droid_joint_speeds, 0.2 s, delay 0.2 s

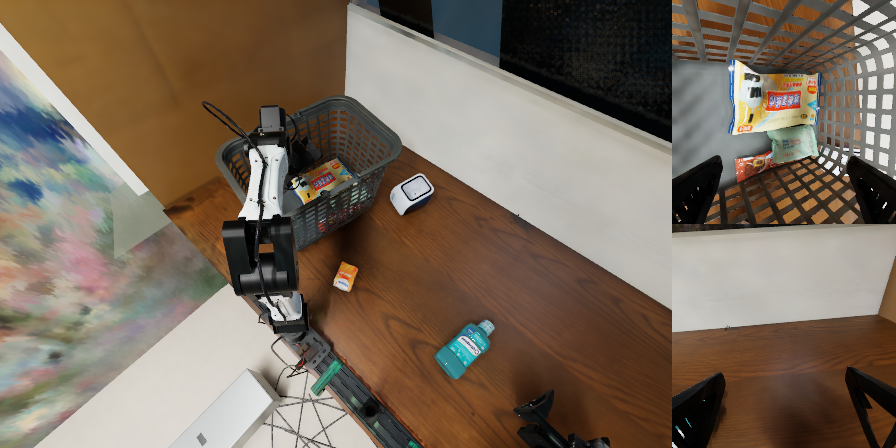R joints -7 1 1 -4 -2 2, 242 -268 181, 99 -7 -8, -7 -100 -2, 97. L joints 49 88 78 -49 17 -36, 288 505 219, 54 19 -82, 84 -23 50, 95. Camera -44 64 819, 38 36 -85, 69 -72 0

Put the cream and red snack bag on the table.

[0.00, 0.00, 0.00, 0.00, 0.00, 0.00, 0.00, 0.06, 0.19, -0.31, 0.46, 0.03, 0.00, 0.00]
